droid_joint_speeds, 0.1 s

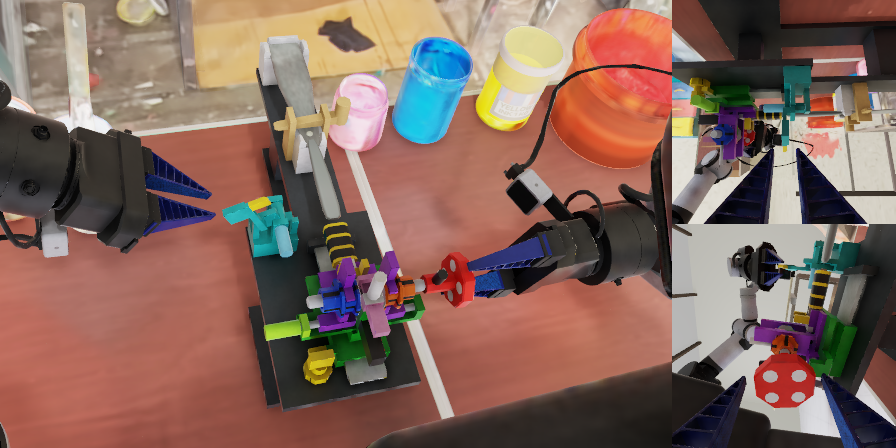R joints -24 -41 24 -60 -142 89 -125, 307 -111 236, 4 100 5, 16 5 -99, 77. L joints -45 46 -12 -64 104 91 -6, 429 146 269, -2 -80 -60, 100 -4 1, 24. Camera 38 198 856, 49 -26 -83, -28 -95 14

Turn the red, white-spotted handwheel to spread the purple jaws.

[0.00, 0.00, 0.00, 0.00, 0.01, -0.01, 0.01, 0.28, 0.00, 0.00, 0.00, 0.00, 0.00, 0.00, 0.00, 0.77]
